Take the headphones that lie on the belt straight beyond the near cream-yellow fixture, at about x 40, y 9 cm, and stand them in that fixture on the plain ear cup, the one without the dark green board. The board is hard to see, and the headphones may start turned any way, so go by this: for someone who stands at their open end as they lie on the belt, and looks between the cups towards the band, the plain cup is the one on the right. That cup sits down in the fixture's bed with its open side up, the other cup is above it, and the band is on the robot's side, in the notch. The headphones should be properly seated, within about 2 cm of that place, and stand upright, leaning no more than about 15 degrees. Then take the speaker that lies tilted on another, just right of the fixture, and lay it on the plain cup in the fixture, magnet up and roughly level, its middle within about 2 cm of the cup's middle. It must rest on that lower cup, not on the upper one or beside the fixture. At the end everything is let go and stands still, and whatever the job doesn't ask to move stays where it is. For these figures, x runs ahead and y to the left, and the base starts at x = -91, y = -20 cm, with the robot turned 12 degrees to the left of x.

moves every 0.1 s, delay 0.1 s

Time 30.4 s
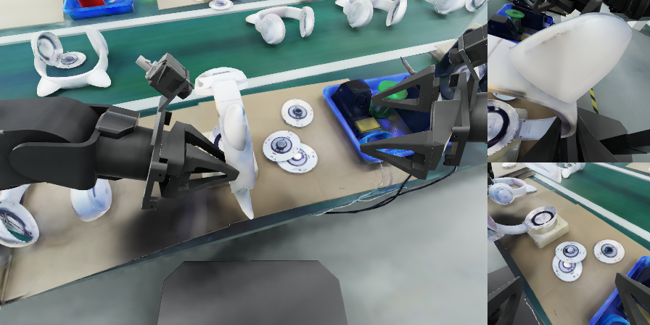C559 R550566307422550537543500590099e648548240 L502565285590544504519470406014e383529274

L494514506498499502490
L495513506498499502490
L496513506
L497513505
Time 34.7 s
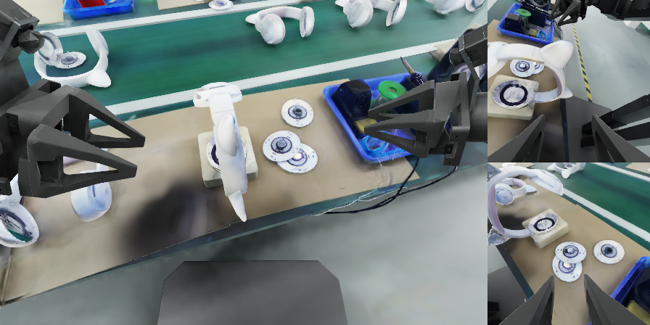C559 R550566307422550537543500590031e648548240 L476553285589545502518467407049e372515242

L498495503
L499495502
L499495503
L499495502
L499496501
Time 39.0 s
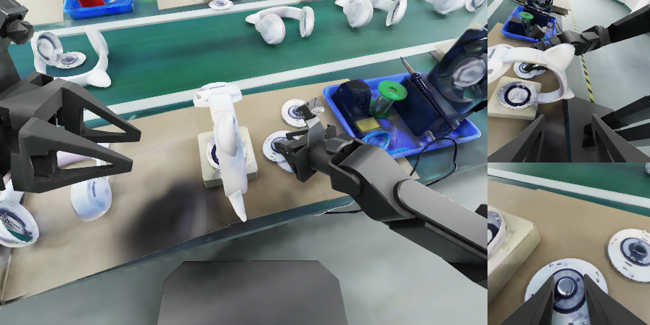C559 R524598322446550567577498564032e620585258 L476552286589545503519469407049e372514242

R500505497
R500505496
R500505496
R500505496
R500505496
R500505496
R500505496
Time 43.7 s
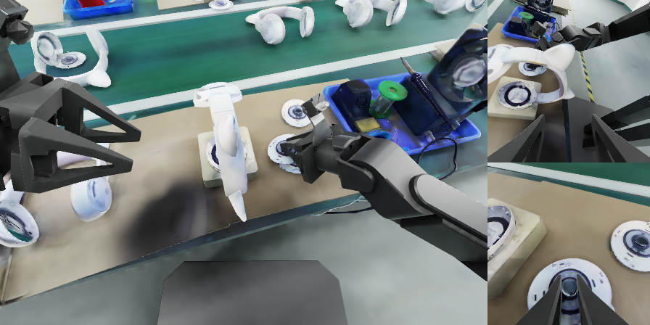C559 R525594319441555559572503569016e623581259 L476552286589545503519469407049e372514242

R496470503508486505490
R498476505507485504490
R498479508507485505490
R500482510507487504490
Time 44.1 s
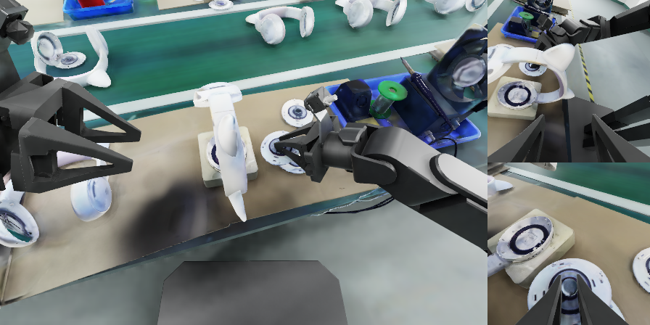C559 R520590315425549545555506584016e626576261 L476552286589545503519469407049e372514242

R499484509506487504490
R497483508506485504490
R497484508506485504490
R497486508506486504490
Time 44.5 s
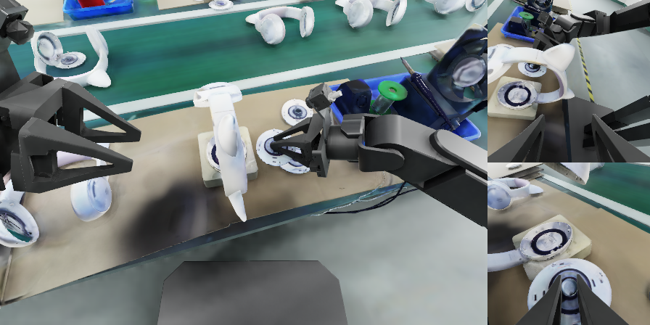C559 R518587313413541526530506595016e628571265 L476552286589545503519469407049e372514241

R496488505505486504490
R495487506504487504490
R496486508504491503490
R493485507505491504490
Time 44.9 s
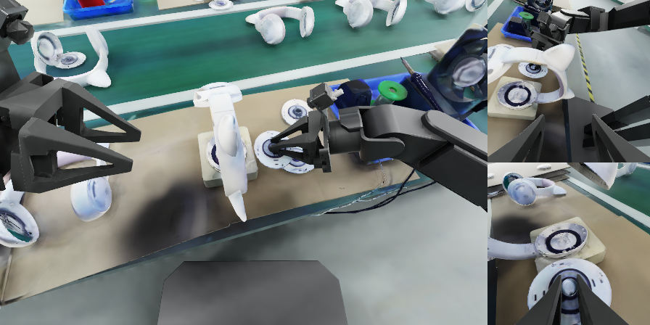C559 R517588312408539511514506599016e628568269 L476552286589545503519469407049e372514241

R491484503505489505490
R492484506504491504490
R493484507504493503490
R494485505504494503490
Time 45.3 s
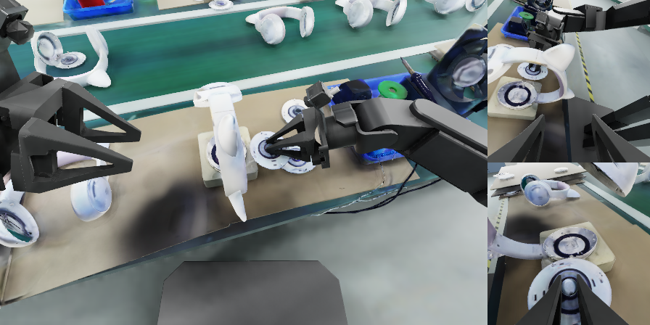C559 R515587311407536498499505600016e625567273 L476552286589545503519469407049e372514241

R495485505504497503490
R496485506504499503490
R497485506504499502490
R497485506504499502490
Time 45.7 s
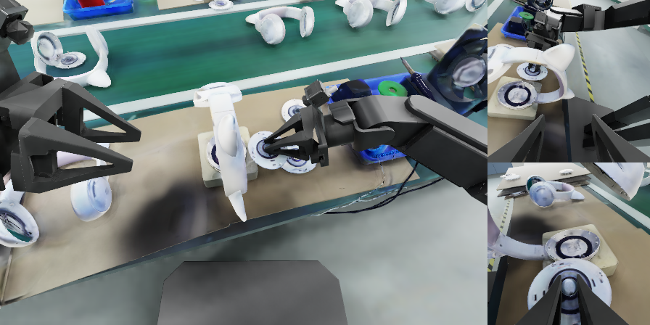C559 R514587311406534495497505600016e624567275 L476552286589545503519469407049e372514241

R497484506504499502490
R497484505504499502490
R497488503503500502490
R498492500
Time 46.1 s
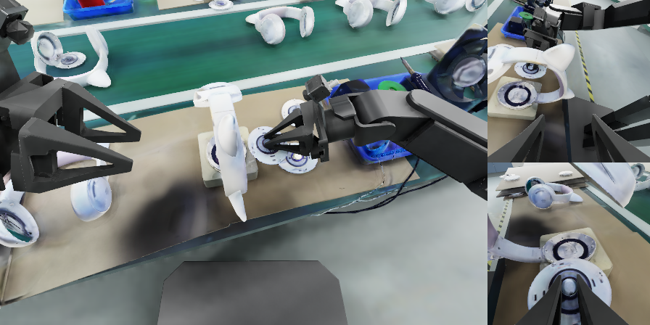C559 R514585312406534496497503600016e624566276 L476552286589545503519469407049e372514241

R499494499
R499496498
R499497499
R499497499
R499498499
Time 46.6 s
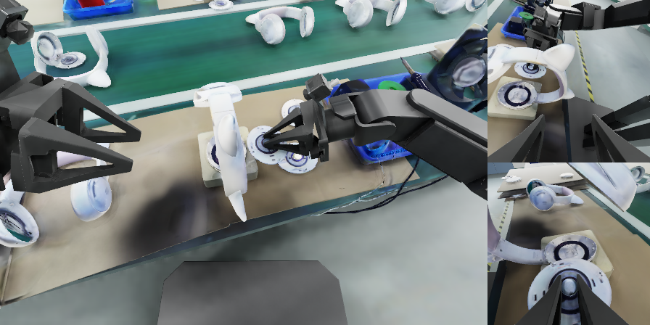C559 R514585312406533495496502600016e624566276 L476552286589545503519469407049e372514241

hold
hold
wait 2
R494500501
R489501501
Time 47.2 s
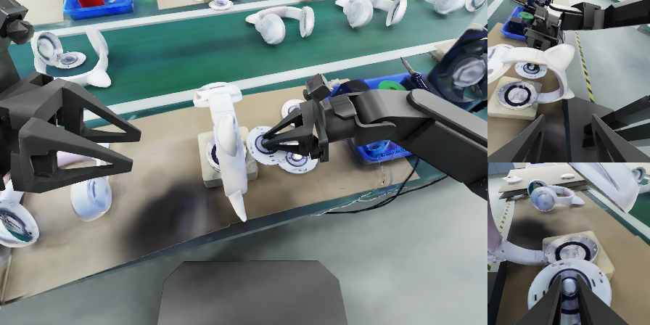C559 R513584312406533496496502600016e623567277 L476552286589545503519469407049e372514241

R477502500501501500490
R473504500
R479502495501500500490
R483505495
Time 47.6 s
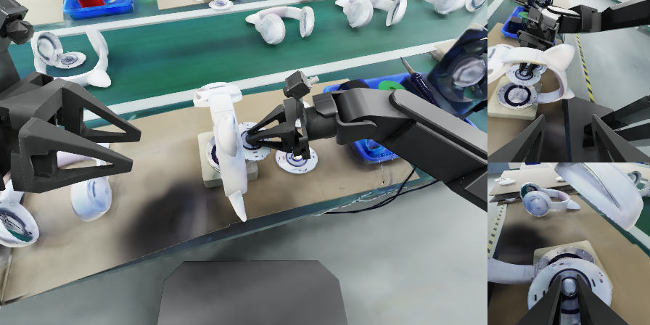C559 R505584313405532498498500600016e619570279 L476552286589545503519469407049e372514241

R486507496
R484507496499500500490
R487507497
R492509498
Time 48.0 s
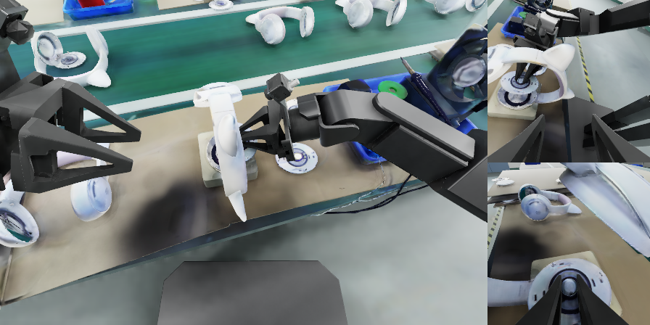C559 R499583312405532499498498600016e614572281 L476552286589545503519469407049e372514241

R493510498
R493510499
R493511499
R497512500
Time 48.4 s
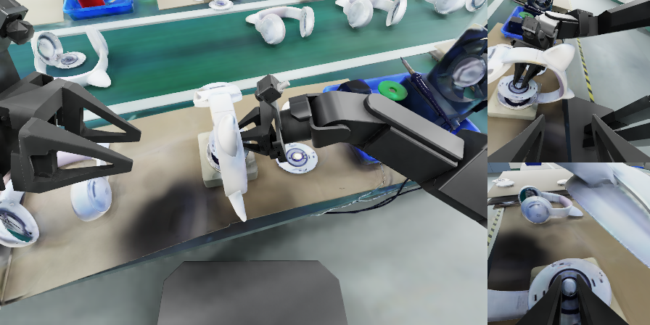C559 R495583312405531499497497600016e612574283 L476552286589545503519469407049e372514241

R498512501
R498513501
R498513501
R499512500
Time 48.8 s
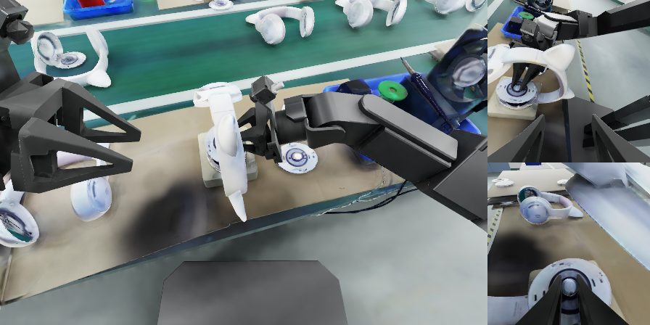C559 R494584312405531498497497600016e610574283 L476552286589545503519469407049e372514241

R502512501
R502511501
R502511500
R502511500
R501509500
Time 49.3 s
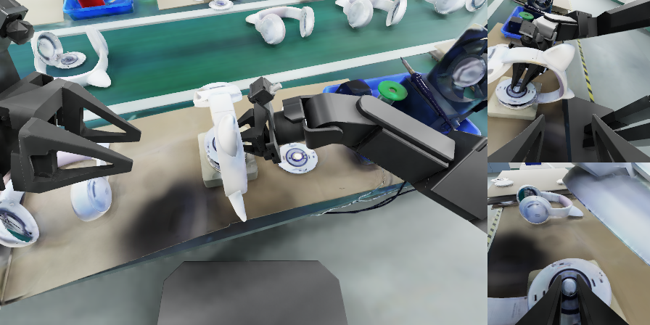C559 R494585312405532499498498600016e610575283 L476552286589545503519469407049e372514241

R501505501
hold
hold
hold
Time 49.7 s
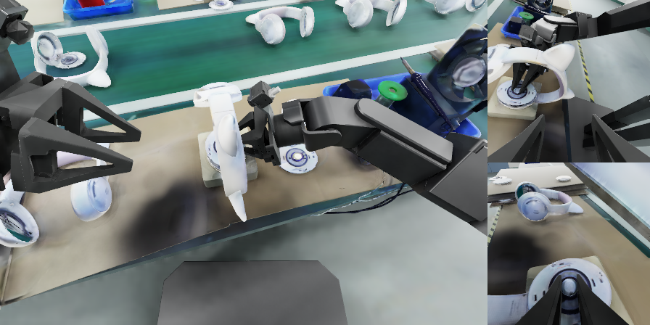C559 R494587312405533499498499600016e610575283 L476552286589545503519469407049e372514241

R500500500501501500515
R500500500501501500515
R500498498500500501513
R500497499
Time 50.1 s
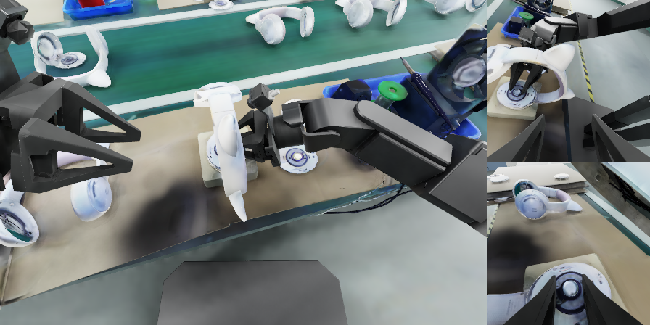C559 R494588312406533500499499600028e610576282 L476552286589545503519469407049e372514241

R500498500
R501498500
R500498500
R504498499
R508497499
R517494499
R527493499
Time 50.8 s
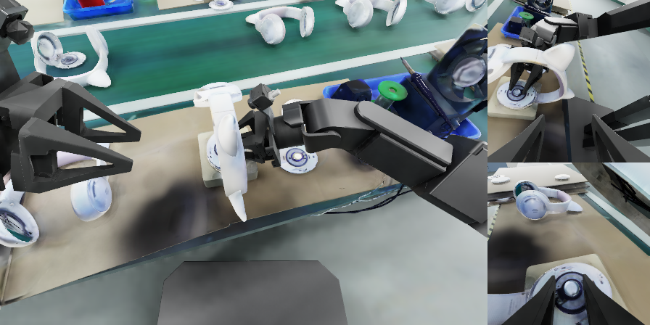C559 R495587311406533499499499600029e611575282 L476552286589545503519469407049e372514241

R536488502
R535484502
R527485502
R521485502
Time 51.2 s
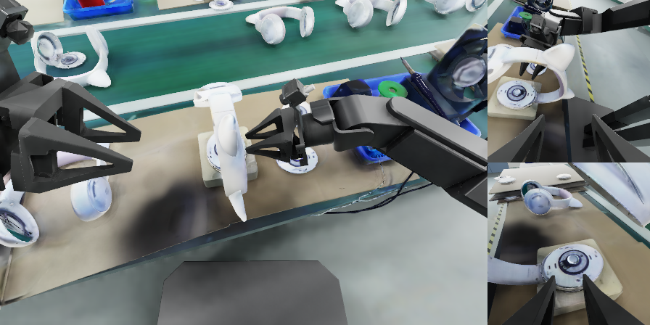C559 R508585311406534499499501600029e620570277 L476552286589545503519469407049e372514241

R518485502
R519486504
R516486505
R513486504
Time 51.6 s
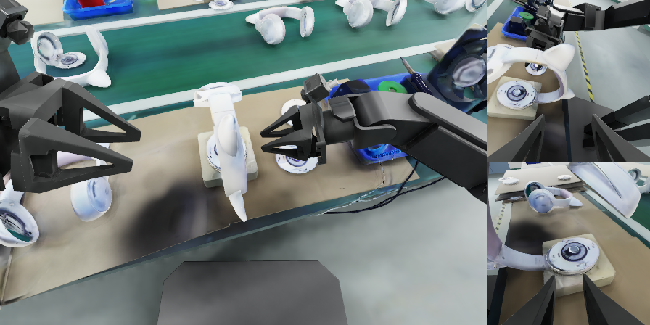C559 R513583310406533499499501600029e625567275 L476552286589545503519469407049e372514241

R510487504
R510488504
R509488504
R510488504
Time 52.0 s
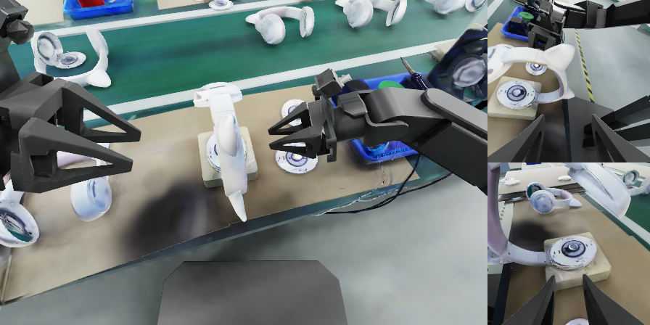C559 R516581311406533499499501600029e627564274 L476552286589545503519469407049e372514241

R510488504
R507489504
R504491504
R502491503
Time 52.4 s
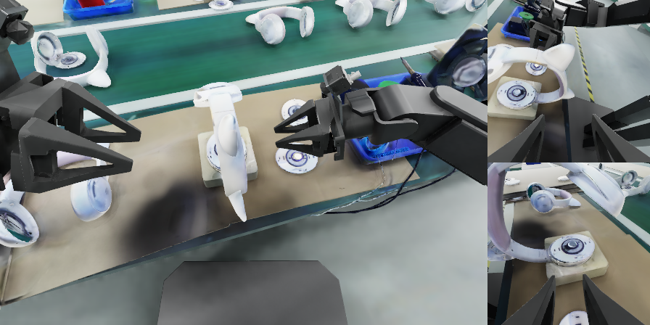C559 R518580311406533499499501600029e629563273 L476552286589545503519469407049e372514241

R502491503
R502491503
R502492503
R502494503
R502497502
